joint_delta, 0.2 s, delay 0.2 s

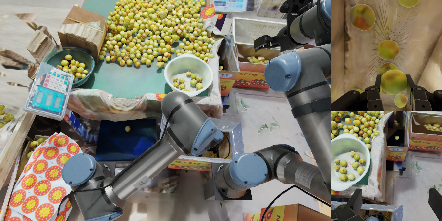R joints -72 -53 -111 -76 81 14, 374 -368 835, 52 1 -86, 0 -100 0, 88. L joints -145 -157 -95 -33 97 25, 219 -191 76, -6 29 -95, -99 -13 2, 34. Camera -172 15 1333, 50 -2 -87, 0 -100 2

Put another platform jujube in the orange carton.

L500490505505500500466
